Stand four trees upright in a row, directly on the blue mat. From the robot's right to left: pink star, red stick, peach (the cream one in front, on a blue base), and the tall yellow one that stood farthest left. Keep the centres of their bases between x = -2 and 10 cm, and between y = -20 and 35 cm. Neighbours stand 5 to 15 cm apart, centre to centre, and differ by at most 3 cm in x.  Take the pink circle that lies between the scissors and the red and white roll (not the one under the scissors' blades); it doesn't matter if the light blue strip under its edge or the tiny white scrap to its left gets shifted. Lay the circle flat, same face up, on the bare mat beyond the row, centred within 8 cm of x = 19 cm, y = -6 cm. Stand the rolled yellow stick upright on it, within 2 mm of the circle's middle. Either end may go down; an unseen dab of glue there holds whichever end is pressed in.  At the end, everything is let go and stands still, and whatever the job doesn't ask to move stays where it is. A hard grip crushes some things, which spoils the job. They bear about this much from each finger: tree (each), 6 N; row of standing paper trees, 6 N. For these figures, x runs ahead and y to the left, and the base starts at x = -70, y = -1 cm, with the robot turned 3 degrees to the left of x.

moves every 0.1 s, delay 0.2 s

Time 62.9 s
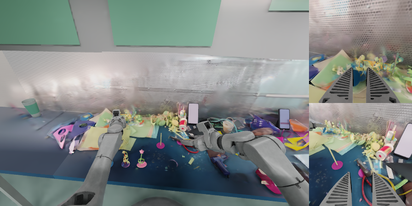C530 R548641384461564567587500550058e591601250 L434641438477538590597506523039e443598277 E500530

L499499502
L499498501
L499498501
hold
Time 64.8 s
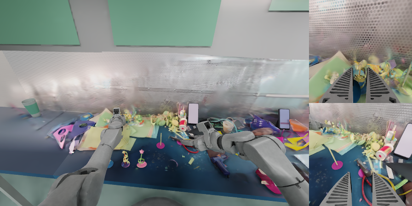C530 R548641384461564567587500550058e591601250 L431645450477537590597505523039e441590291 E500530

L500500500500500500485
L500500500500500500485
L500500500500500500493
hold
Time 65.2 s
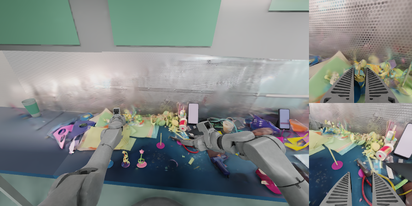C530 R548641384461564567587500550058e591601250 L431645450477537590597505523024e441590291 E500530

hold
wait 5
L500489500
L500479500
L501470498
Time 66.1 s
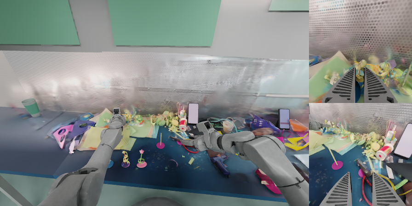C530 R548641384461564567587500550058e591601250 L431643450477537590597505523024e441591290 E500530

L501465496
L500472487500502500500
L498483477
L494499461499503500500
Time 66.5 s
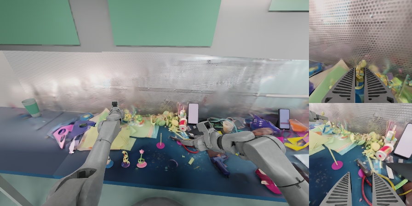C530 R548641384461564567587500550058e591601250 L431629449478536591597504522024e440593285 E500530

L493507451499505500500
L490513442498505501500
L490514439498505501500
L490514438498505500500
